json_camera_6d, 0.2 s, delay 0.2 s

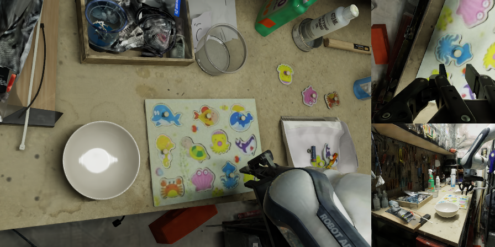R 139 119 822, -49 -1 87, -33 -92 -20, 32. Camera 715, 48 -14 -87
{"arm": {"position": [0.139, 0.119, 0.822], "rotation": [-0.803, 0.390, -0.451, -0.334, -0.921, -0.201], "gripper": 0.032}}

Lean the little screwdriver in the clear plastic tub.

{"arm": {"position": [0.261, 0.105, 0.865], "rotation": [-0.755, 0.480, -0.447, -0.439, -0.876, -0.199], "gripper": 0.032}}
